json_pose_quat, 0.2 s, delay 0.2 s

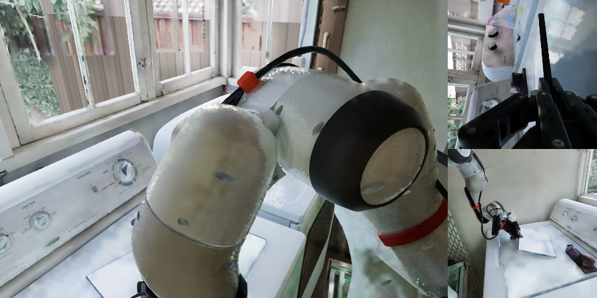R 418 105 63, 20 -97 -16, -19 12 -97, 8. Camera 130 475 606, 34 -83 -44, -93 -38 0
{"arm": {"position": [0.418, 0.105, 0.063], "rotation": [0.012, -0.140, 0.750, -0.647], "gripper": 0.008}}

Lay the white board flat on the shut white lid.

{"arm": {"position": [0.419, 0.101, 0.064], "rotation": [-0.002, -0.145, 0.744, -0.652], "gripper": 0.000}}
